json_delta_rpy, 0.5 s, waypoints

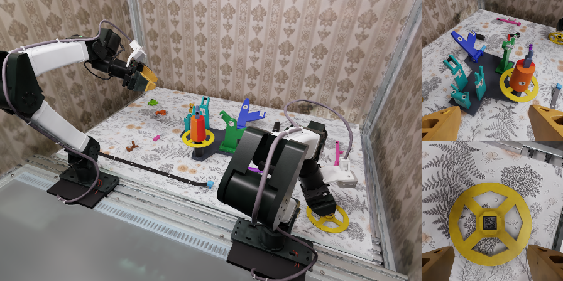R 141 -411 66, 16 -49 -86, -95 -32 0, 64. L 261 183 274, 41 -80 -43, -88 -47 4, 60. Camera -405 -304 598, 76 31 -58, 38 -92 0

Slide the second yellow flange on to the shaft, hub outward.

{"right": {"position": {"x": 1.0, "y": 0.2, "z": -3.3}, "rotation": {"roll": 1.1, "pitch": 0.7, "yaw": -0.3}, "grip": 0.68}, "left": {"position": {"x": 0.1, "y": 0.0, "z": 0.1}}}
